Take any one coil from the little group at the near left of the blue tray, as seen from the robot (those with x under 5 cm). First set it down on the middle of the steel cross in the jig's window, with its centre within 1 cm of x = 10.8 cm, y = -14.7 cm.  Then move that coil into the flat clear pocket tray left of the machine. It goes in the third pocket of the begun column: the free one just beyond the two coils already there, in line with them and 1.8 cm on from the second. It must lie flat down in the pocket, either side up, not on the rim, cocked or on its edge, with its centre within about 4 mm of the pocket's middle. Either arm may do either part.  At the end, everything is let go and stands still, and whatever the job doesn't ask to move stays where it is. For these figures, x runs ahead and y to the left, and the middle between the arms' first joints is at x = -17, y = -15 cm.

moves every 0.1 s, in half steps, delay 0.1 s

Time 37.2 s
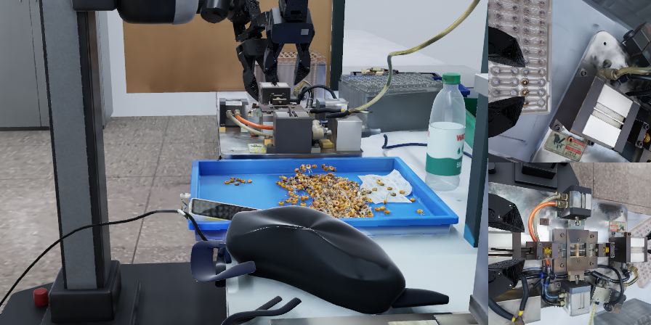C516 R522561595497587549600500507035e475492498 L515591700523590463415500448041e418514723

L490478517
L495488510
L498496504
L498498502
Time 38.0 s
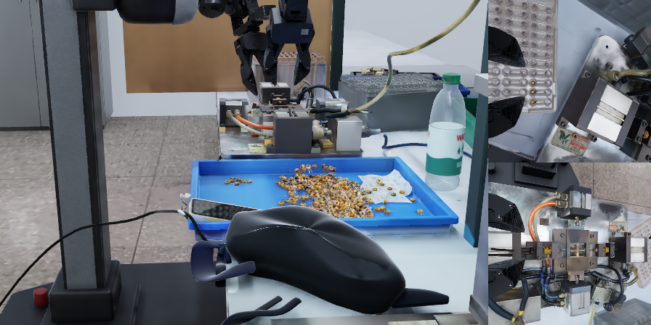C516 R522561595497587549600500507035e475492498 L514588703523590463415500448041e417512724

hold
hold
hold
hold
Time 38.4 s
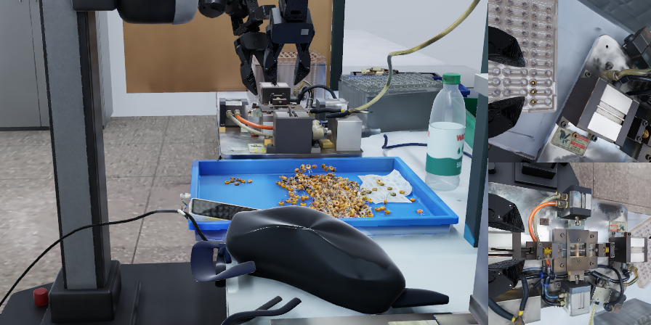C516 R522561595497587549600500507035e475492498 L514588703523590463415500448041e417512724

hold
hold
hold
hold
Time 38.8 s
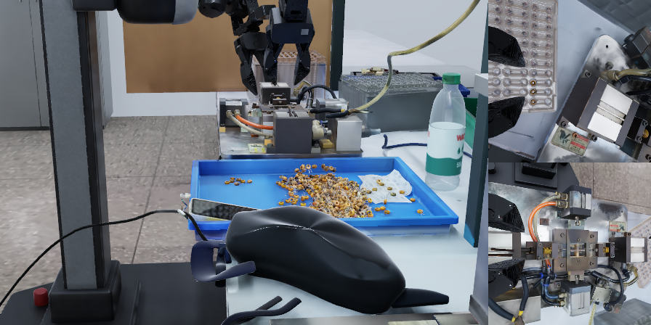C516 R522561595497587549600500507035e475492498 L514588703523590463415500448041e417512724

hold
hold
hold
hold
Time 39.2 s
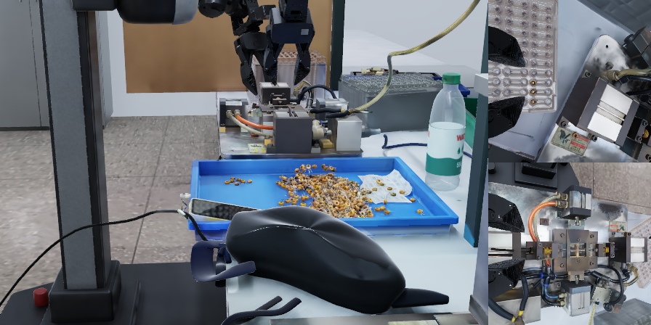C516 R522561595497587549600500507035e475492498 L514588703523590463415500448041e417512724

done
